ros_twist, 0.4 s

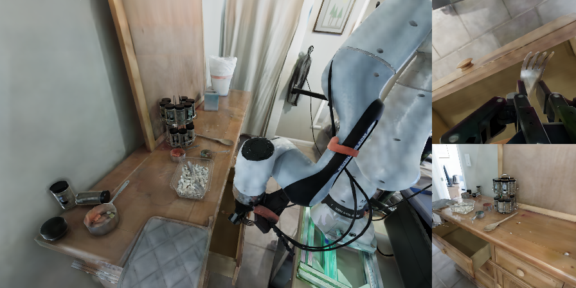R 305 214 271, 3 -17 -99, 25 96 -16, 18. Camera 238 599 817, 37 -75 -55, -88 -47 6

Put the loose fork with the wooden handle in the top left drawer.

twist: {linear: {x: 0.059, y: -0.001, z: -0.091}, angular: {x: 0.05, y: -0.27, z: 0.17}}
gripper: {position: 0.000}
